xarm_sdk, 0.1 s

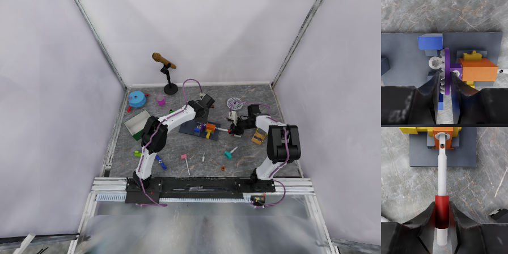R 318 -199 58, 20 73 -66, 97 -26 0, 20. L 374 -25 93, 48 -14 -87, -26 -96 1, 14. Camera -173 0 971, 50 5 -87, 1 -100 -5
right.set_servo_cartesian([317.8, -198.8, 58.4, 179.8, -48.9, 75.3])
right.set_gripper_position(200)
left.set_servo_cartesian([373.9, -24.8, 93.3, 179.6, -29.8, -15.1])
left.set_gripper_position(141)

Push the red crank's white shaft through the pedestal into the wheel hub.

right.set_servo_cartesian([318.6, -196.1, 58.3, 180.1, -49.1, 75.3])
right.set_gripper_position(0)
left.set_servo_cartesian([373.9, -24.9, 93.4, 179.6, -29.8, -15.1])
left.set_gripper_position(0)
